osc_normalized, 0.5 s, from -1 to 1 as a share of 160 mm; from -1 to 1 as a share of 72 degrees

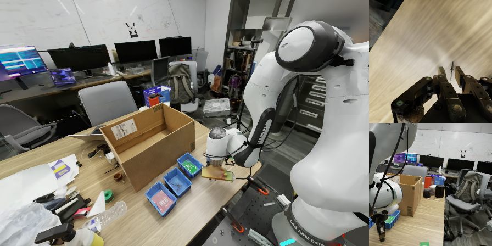R 368 27 24, 0 -1 -100, 76 65 -1, 20. Camera 99 395 738, 65 -47 -59, -62 -79 -5

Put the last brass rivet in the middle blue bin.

[-0.003, 0.003, -0.008, 0.000, 0.000, 0.000, 0.51]
